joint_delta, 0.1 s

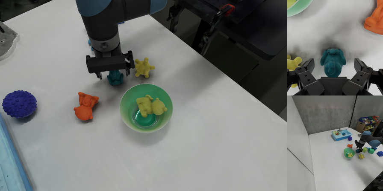R joints -197 -50 113 -153 -90 -74, 567 -31 39, 0 0 -100, 84 -54 0, 82. Camera 713 280 533, -31 -33 -89, -75 66 1

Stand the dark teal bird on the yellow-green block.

R501504500499499500501
